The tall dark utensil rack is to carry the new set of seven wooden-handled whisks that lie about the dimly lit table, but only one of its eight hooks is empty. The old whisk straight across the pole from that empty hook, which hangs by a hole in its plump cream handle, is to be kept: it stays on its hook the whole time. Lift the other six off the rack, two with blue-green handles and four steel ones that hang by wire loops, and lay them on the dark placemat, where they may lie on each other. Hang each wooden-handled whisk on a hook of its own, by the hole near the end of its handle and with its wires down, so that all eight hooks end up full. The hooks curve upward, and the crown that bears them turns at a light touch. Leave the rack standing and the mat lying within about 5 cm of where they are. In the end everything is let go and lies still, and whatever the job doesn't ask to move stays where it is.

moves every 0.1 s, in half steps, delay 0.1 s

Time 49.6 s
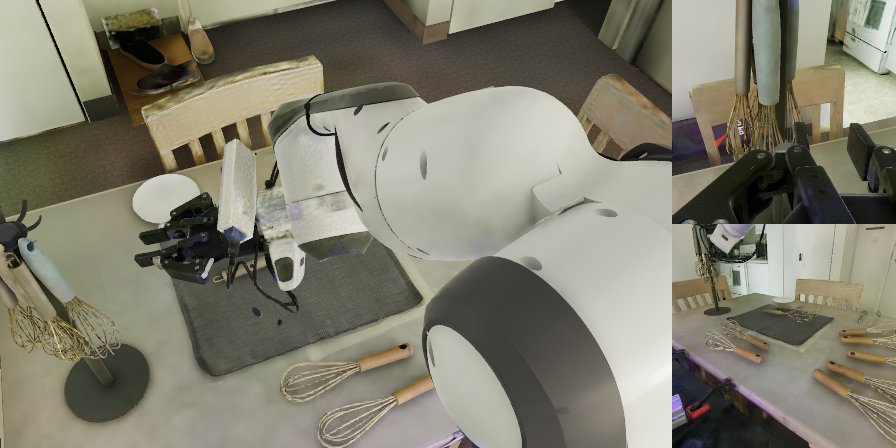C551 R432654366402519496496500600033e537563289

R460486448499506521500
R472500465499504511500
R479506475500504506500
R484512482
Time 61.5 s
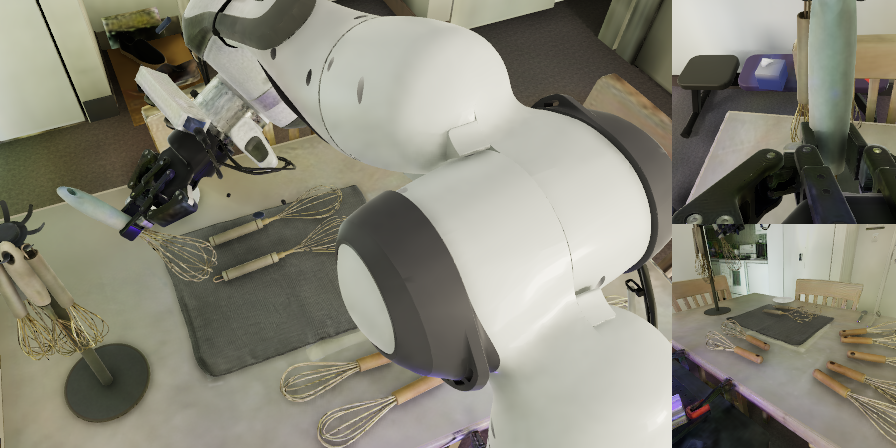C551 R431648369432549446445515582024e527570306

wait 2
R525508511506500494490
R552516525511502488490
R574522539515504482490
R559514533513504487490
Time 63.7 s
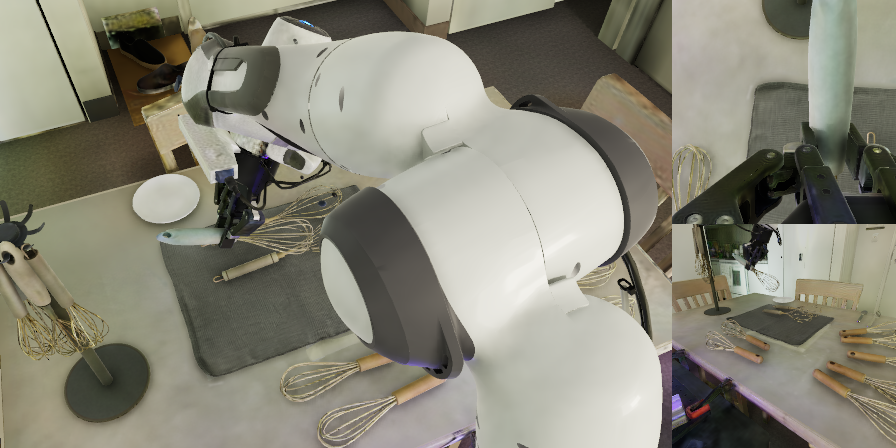C551 R457683392464589473456509589024e523572309

R528570527518504479490
R531574532520504477490
R537582536523504474490
R530566526518504479490
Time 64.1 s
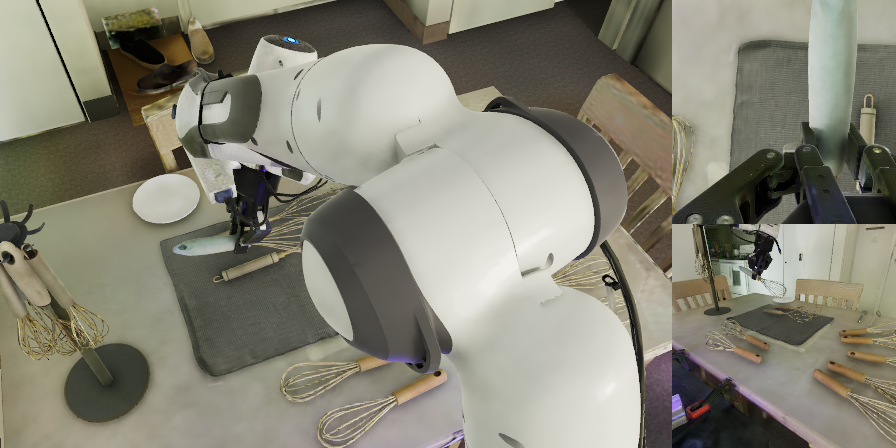C551 R461693396475595481458507591024e520574311

R527570525518502479490
R528576527520502477490
R531586532521504474490
R525570524517502480490
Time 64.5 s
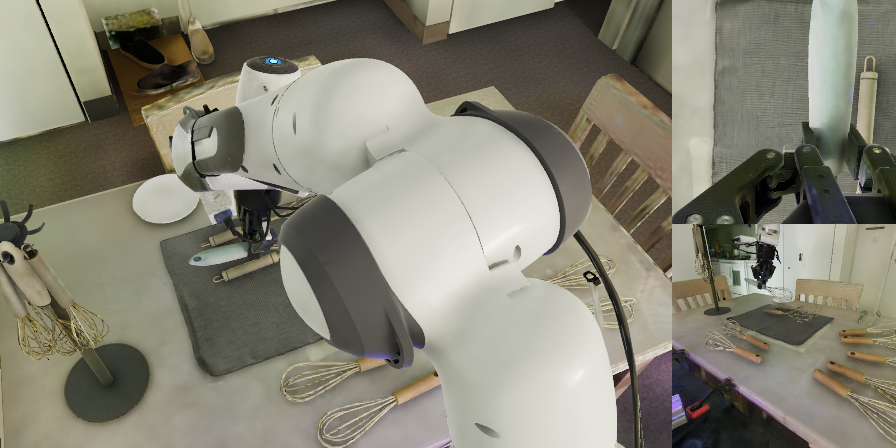C551 R465703400486598488460505592024e516577313

R521576520516502478490
R521580520520502477490
R521588525520502472490
R514570518517502480490
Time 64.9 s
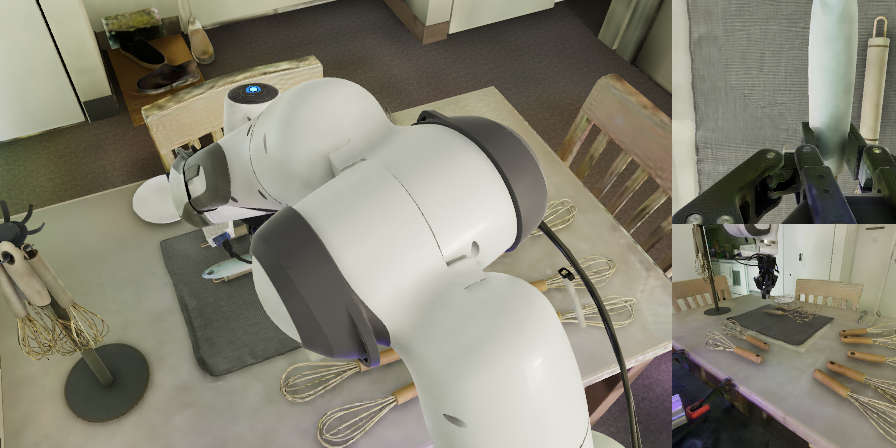C551 R468714403498600495462504593024e510582316

R509570514514500485490
R507564515511500490490
R507560515510500492490
R504554513508500493490
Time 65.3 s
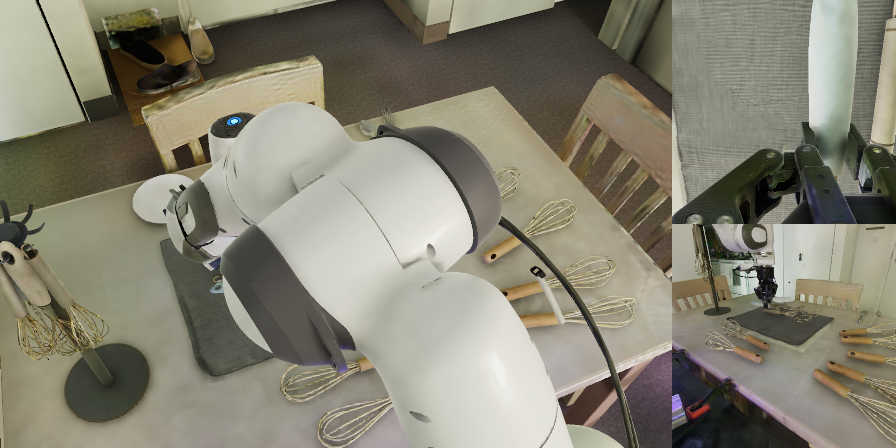C551 R469724404505600499464503593024e504587318

R504548513509498495490
R502540512507498496490
R501532510508498498490
R501522510506498498490
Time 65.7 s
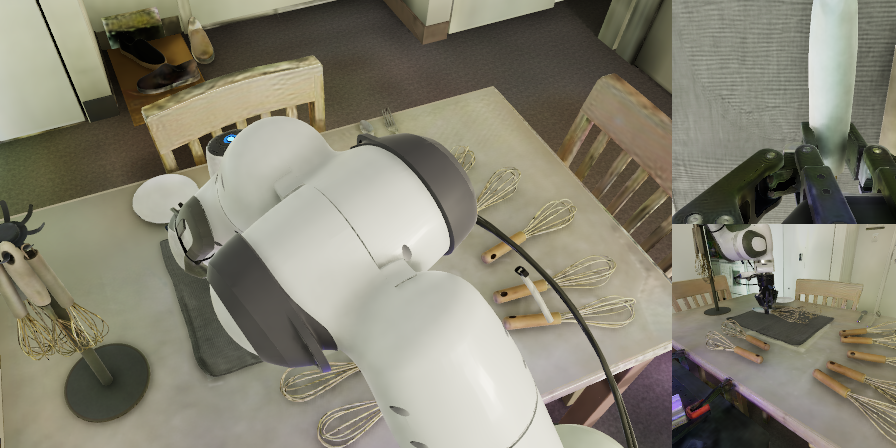C551 R470730404508600500464503593024e502590319

R501520510506498500490
R501520508
R500524506
R499526504
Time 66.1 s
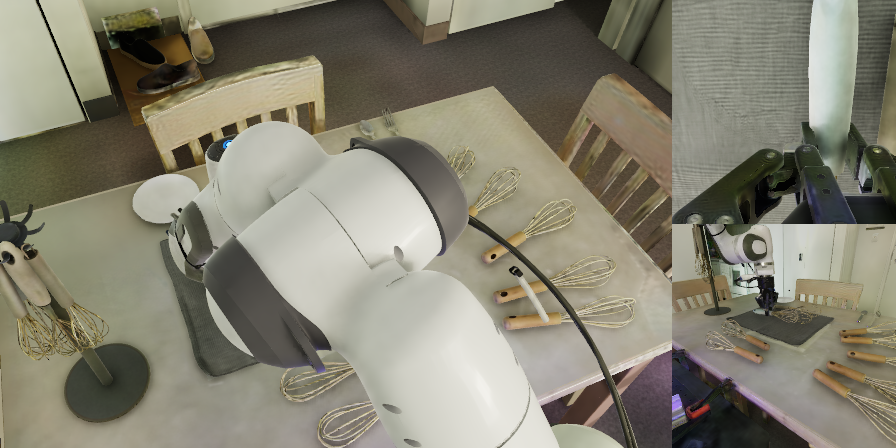C551 R470732405509600501464502593024e501592320

R499522504
R497516505
R497512503
R499512503
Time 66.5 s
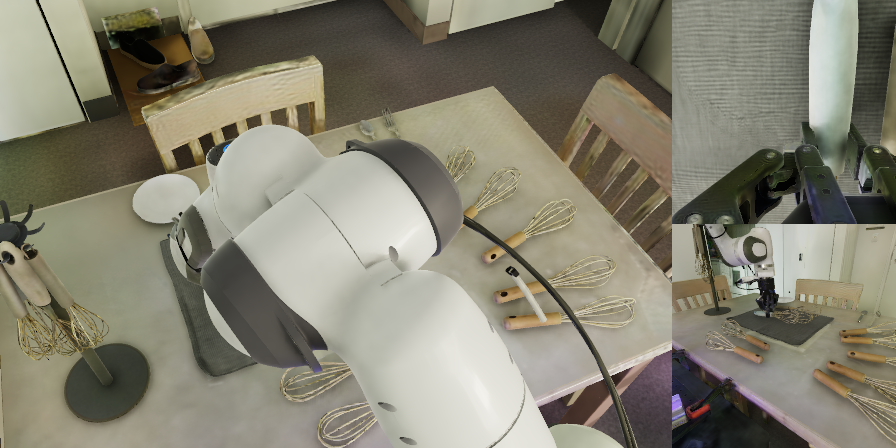C551 R470733405509600501464502593024e500593320

R498510501
R498510501
R498510501
R499508496
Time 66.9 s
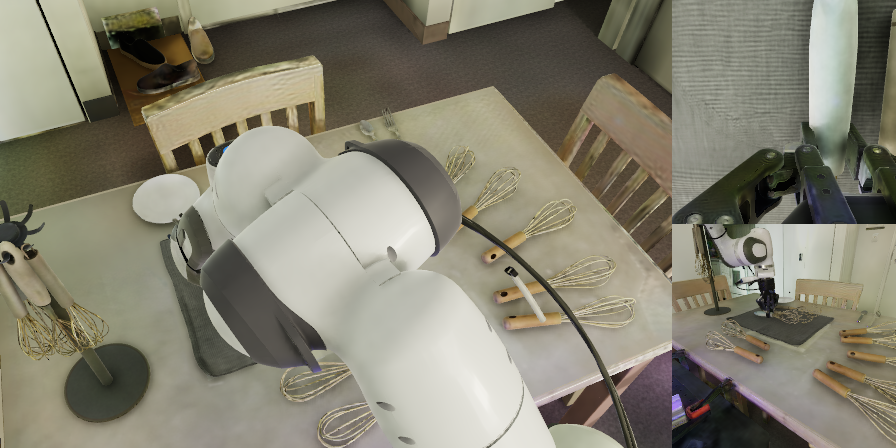C551 R470734406509600503464500593024e500593321

R500506494
R500506494
R501506491
R501506491
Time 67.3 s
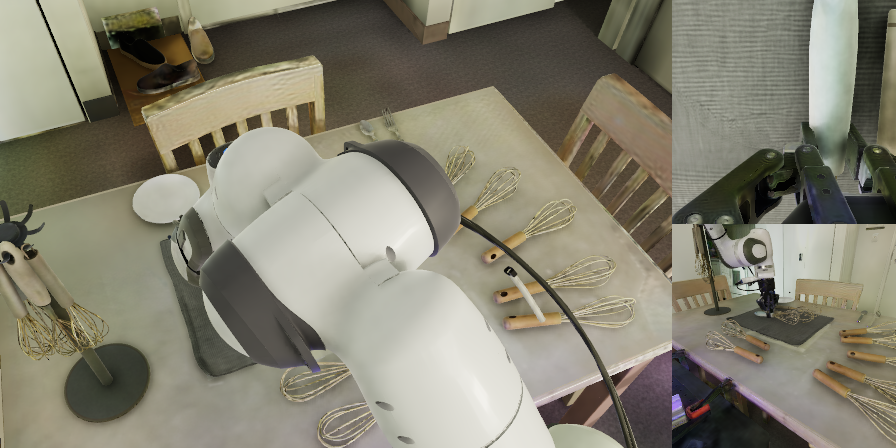C551 R470734406508600504464500593024e500593321

R501504491
R501504491
R501504491
R501504491498500501514
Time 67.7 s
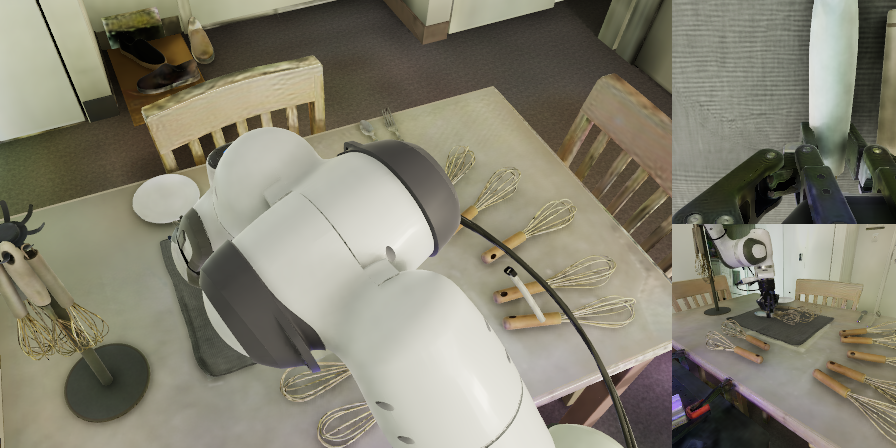C551 R470734406508600504464500593024e500593321

R501504491498500501510
R501504491498500501510
R501500496
R501494502
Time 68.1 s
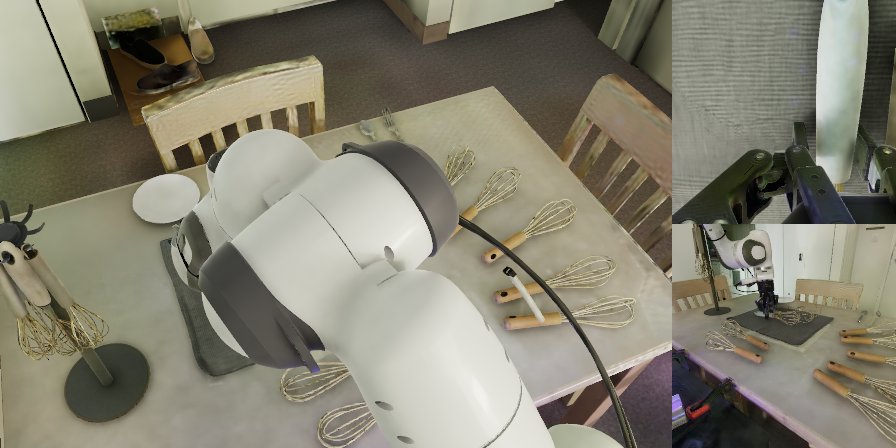C551 R470736405509600503463500593034e499593321

R499492504
R499492504
R499492504
R499492503
R499492503
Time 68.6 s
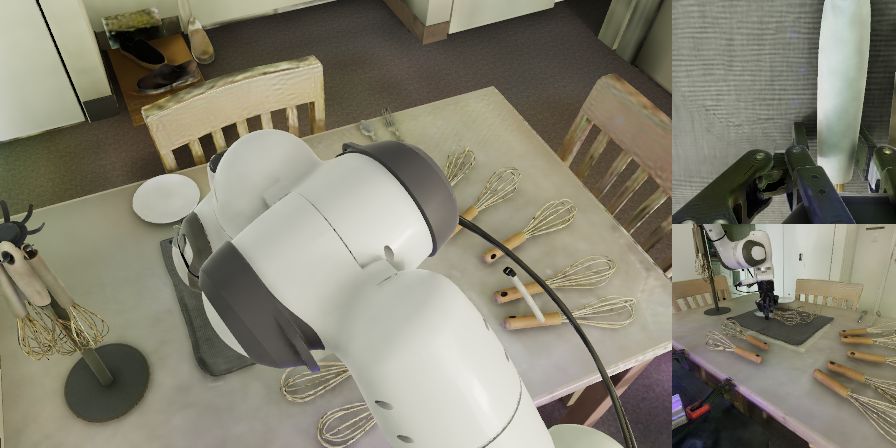C551 R470736405508600503464500593034e500593321

R498492501
R500448500
R504404499
R527370491
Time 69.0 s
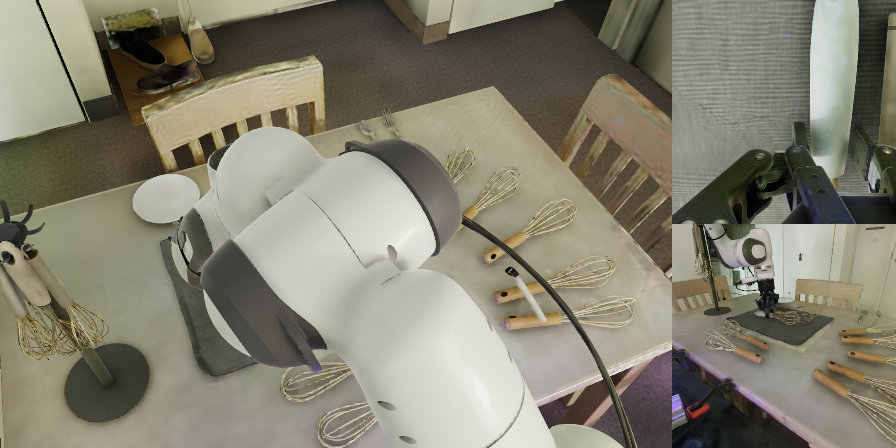C551 R469731407507600504464498593034e502590319

R551352481497502497500
R580380469496502495506
R600416459494504496506
R609450454494504496505
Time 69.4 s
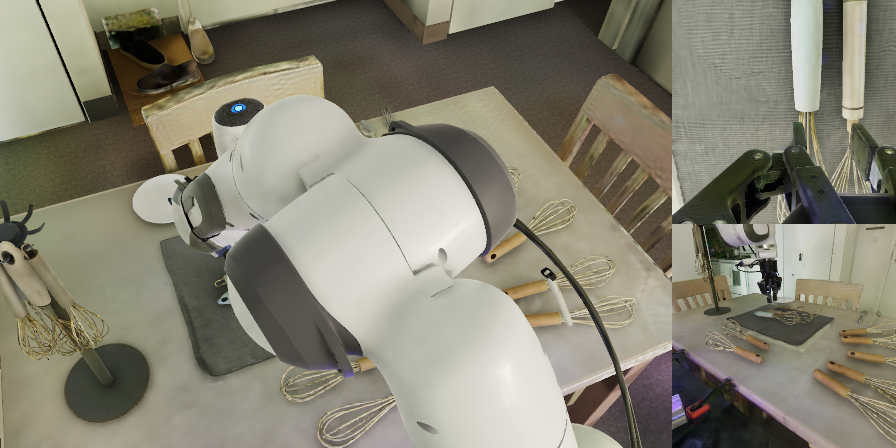C551 R475712408505600505467497594040e509581314

R585478457496502493500
R586492459496502493500
R587500463496502495500
R601502467
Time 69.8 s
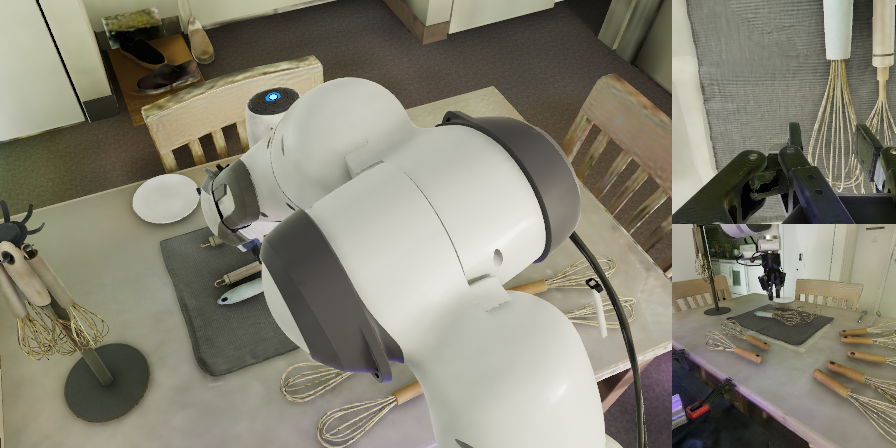C551 R487709404506600502470500595040e515576310

R582502475
R585500476501500497500
R587500476501502497500
R597502475501502497500
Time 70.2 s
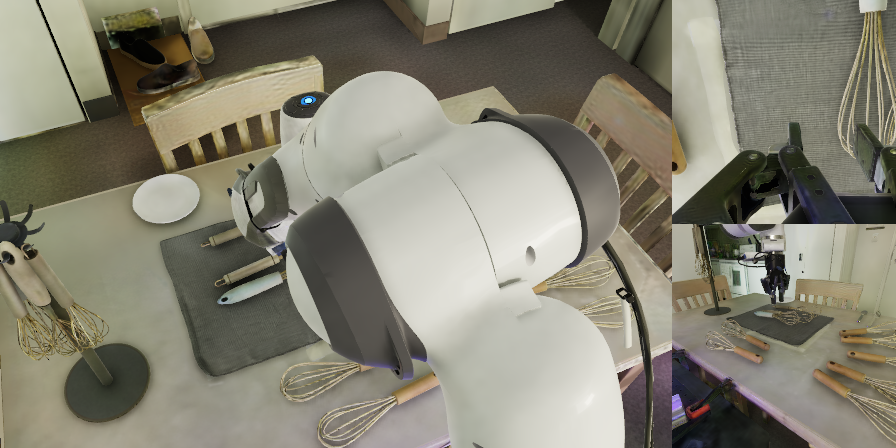C551 R499710401506600501472501596040e520573309

R579502478
R581502478502502499500
R583502477
R595502475502502499500
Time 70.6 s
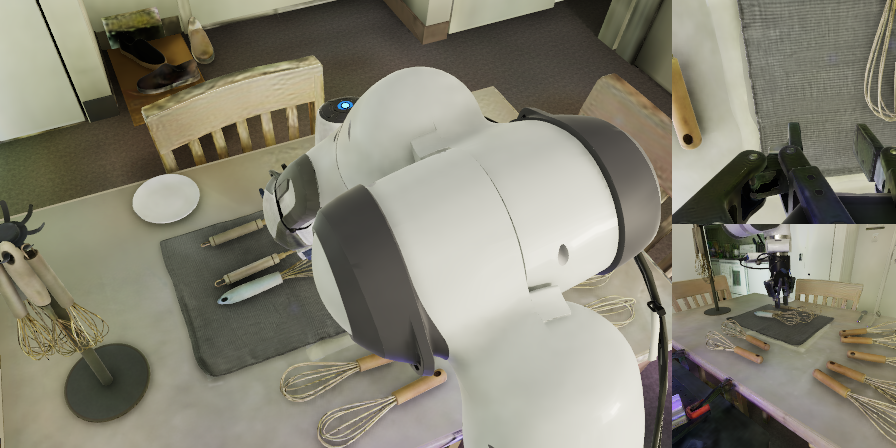C551 R511710399506600500475501597040e524571308

R577500479
R581500478501500497500
R583500477501500497500
R593502476501502497500
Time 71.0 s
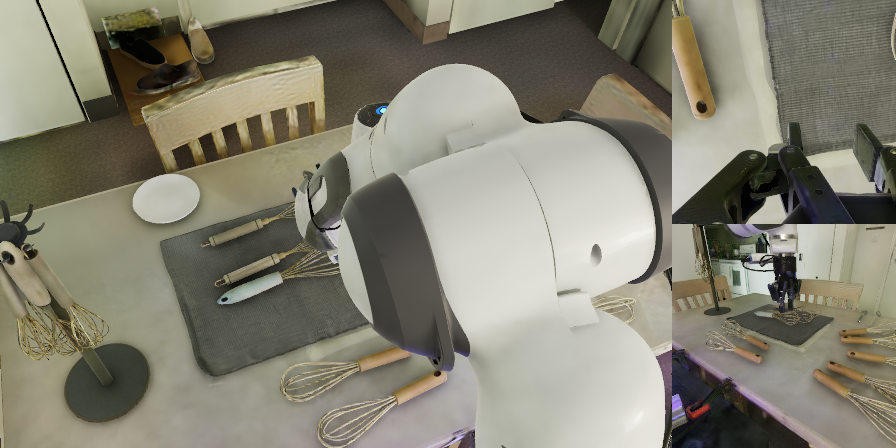C551 R522711397505600500478501598040e529570307

R575502480
R577502479502500499500
R582502480502500499500
R594502478502502499500
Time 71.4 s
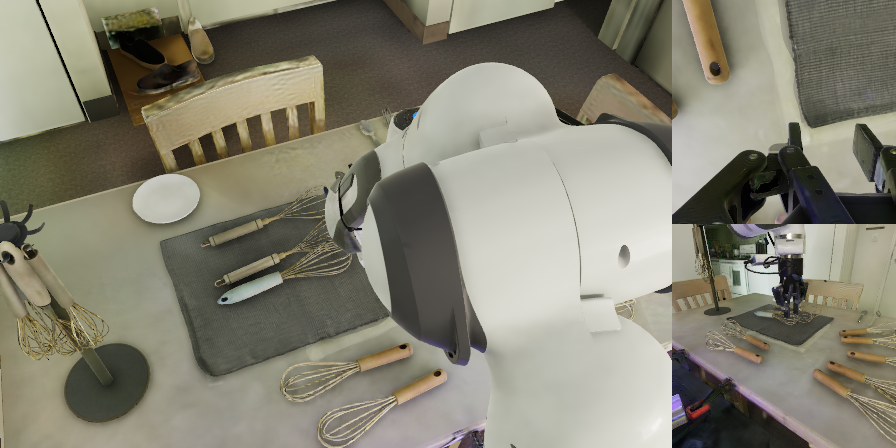C551 R534712395505600500481501598040e532569307

R575502480
R577502479502502499500
R577502479
R587504478502502499500
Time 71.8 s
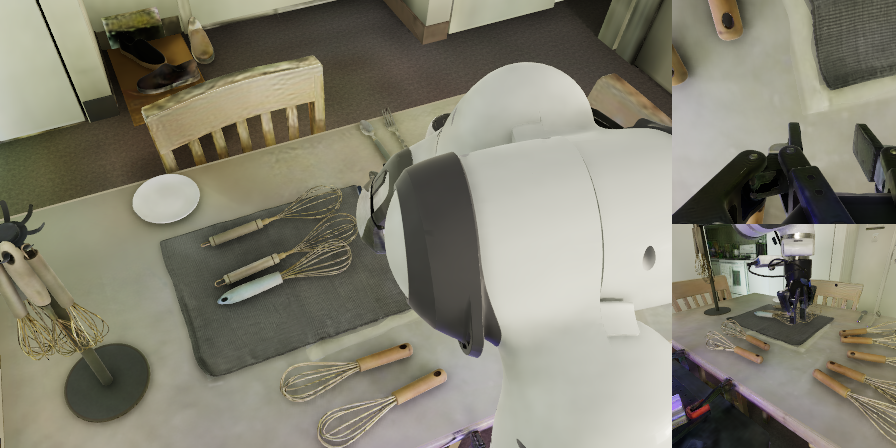C551 R546712393505600500483501599040e536568306

R572502481
R574502482500502500500
R576502481500502500500
R588504480500504500500
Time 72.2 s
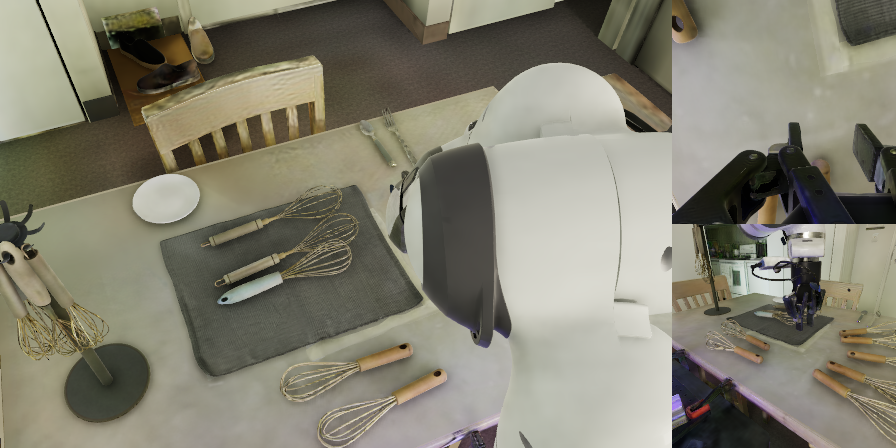C551 R558712391505600500485501599040e539568306

R570504481
R574506482502504499500
R577506483503504501500
R582508481
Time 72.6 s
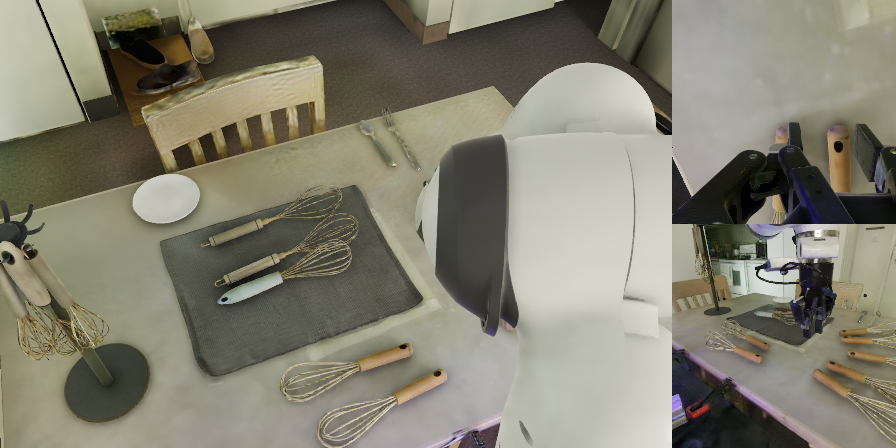C551 R569713389504600500489501599040e542568306

R571508485
R567508486499502498500
R556510490
R552510491
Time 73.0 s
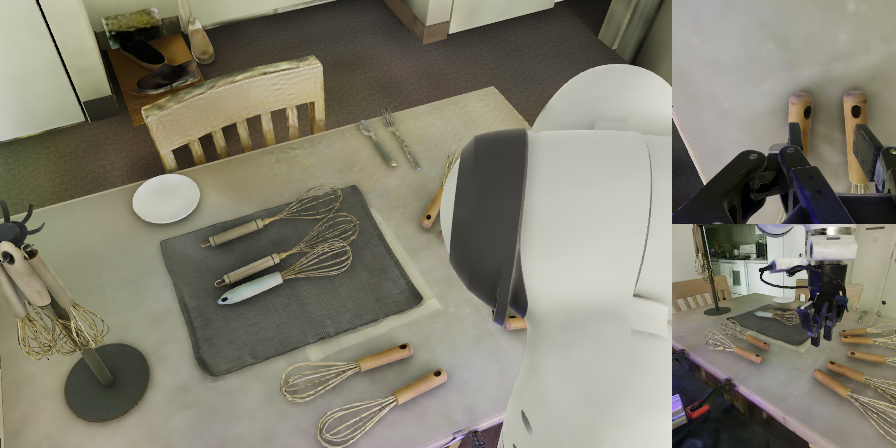C551 R578712387502600500491500600040e544568307

R548512493499502496500
R545512496
R539512498
R536510501
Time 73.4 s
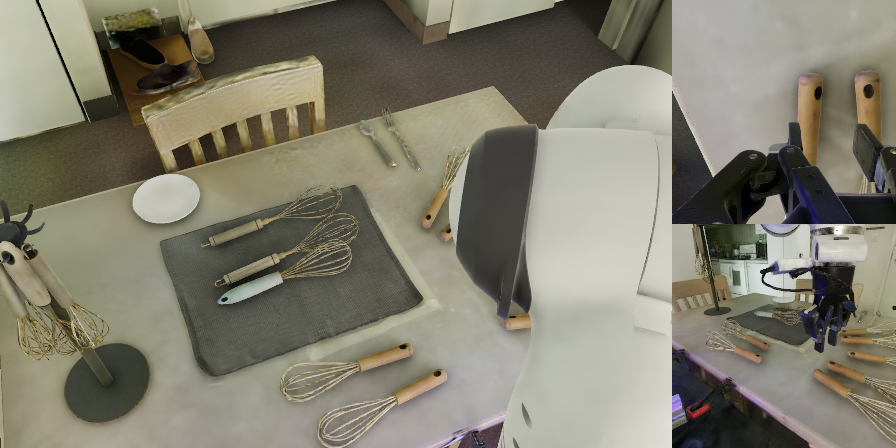C551 R583713385502600500492500600040e546568307

R535510503
R535510503
R537510503499500496500
R530510503
